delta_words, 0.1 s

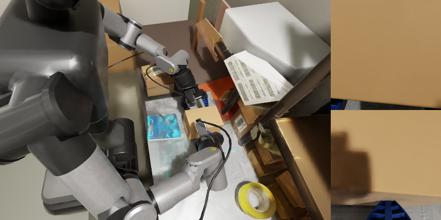R 199 731 317, 16 67 72, 89 -41 19, 0. L 175 730 443, 45 76 -47, -89 42 -18, 74. Camera 807, 0 85 52, 100 0 0

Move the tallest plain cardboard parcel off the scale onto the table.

R down 7 near 1 tipaway 1 L left 3 down 6 away 2 tipnear 1 close 1
